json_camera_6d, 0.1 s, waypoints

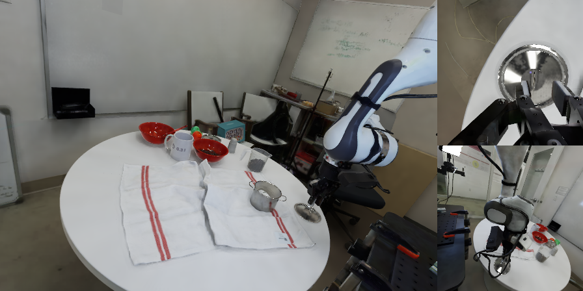R 339 200 784, -24 88 41, -91 -6 -41, 28. Camera 473, 25 -88 -41
{"arm": {"position": [0.339, 0.200, 0.784], "rotation": [0.335, 0.469, -0.817, -0.912, -0.058, -0.407], "gripper": 0.028}}

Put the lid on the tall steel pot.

{"arm": {"position": [0.336, 0.204, 0.794], "rotation": [0.345, 0.474, -0.810, -0.906, -0.056, -0.419], "gripper": 0.028}}
